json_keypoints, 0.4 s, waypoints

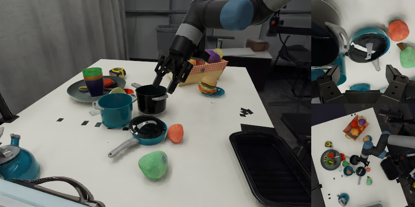R 610 -170 137, 37 48 -80, -69 71 11, 70. Camera 507 404 403, 19 -85 -49, -98 -21 -1
{"arm": {"points": [566.0, -227.8, 232.9, 641.4, -202.4, 132.4, 578.8, -138.2, 142.1]}}

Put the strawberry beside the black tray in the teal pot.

{"arm": {"points": [564.1, -127.3, 209.7, 594.8, -143.7, 86.4, 552.8, -65.1, 98.2]}}
